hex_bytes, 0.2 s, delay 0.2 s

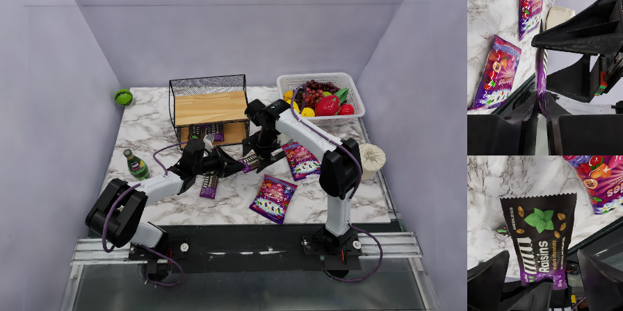R 73 820 456, -9 99 -6, 55 0 -83, 80. L 26 809 432, 85 35 40, 29 -94 19, 8. Camera 954, 0 86 51, 100 0 0

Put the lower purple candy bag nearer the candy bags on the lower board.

8B981B7A782D87669410082E61476780998F794FFF
